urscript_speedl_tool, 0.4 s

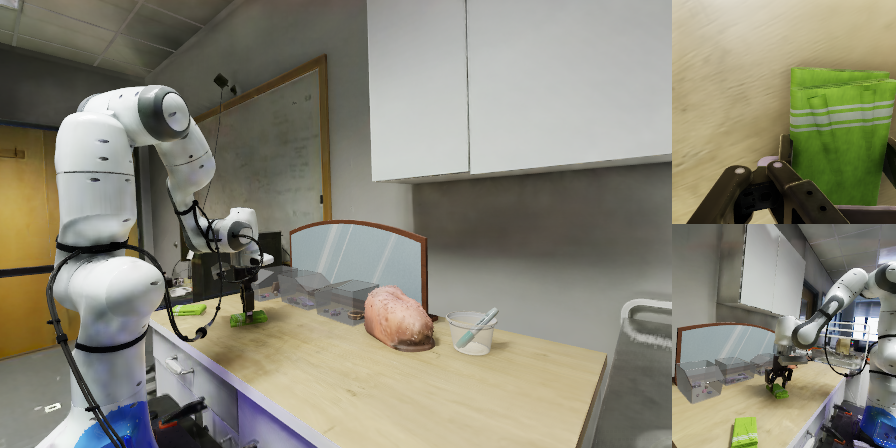R -291 330 1032, 0 100 2, -38 -2 92, 64. Camera 352, 0 4 100, 100 3 0

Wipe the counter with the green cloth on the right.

speedl(in_tool([0.000, 0.146, -0.001, 0.01, -0.01, 0.00]), a=5)
rq_move(99)
